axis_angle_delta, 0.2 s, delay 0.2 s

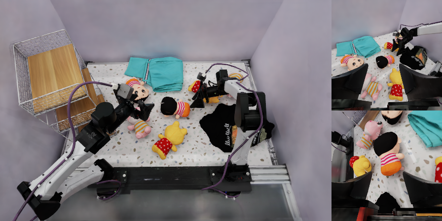R 376 -142 103, 5 93 -38, 83 -24 -50, 89. L 248 102 332, 79 -60 -11, -58 -80 15, 89. Camera -150 6 980, 47 0 -88, -1 -100 -1

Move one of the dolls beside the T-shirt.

right position: 0.2 1.0 -0.4; rotation: 0.88 -0.16 0.44 8.2
